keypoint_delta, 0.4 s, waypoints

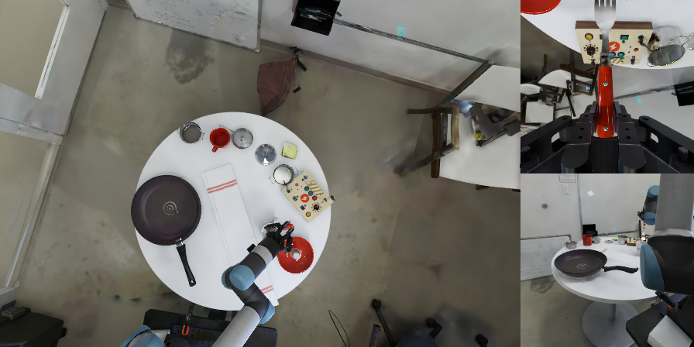R 106 1253 -142, 60 61 52, -65 0 76, 17. Camera 1508, 0 100 5, 100 0 0

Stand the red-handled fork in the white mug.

R495547496488501512511501487
